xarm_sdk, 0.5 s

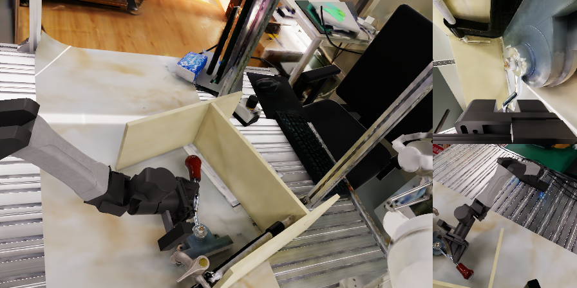R 690 -48 54, 94 11 -31, -32 7 -94, 6. Camera 325 -509 765, 45 57 -68, 89 -30 34
arm.set_servo_cartesian([689.6, -47.6, 54.2, -108.3, 5.8, -85.5])
arm.set_gripper_position(68)

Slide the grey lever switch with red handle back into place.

arm.set_servo_cartesian([689.6, -48.6, 61.6, -107.0, 4.6, -83.8])
arm.set_gripper_position(0)
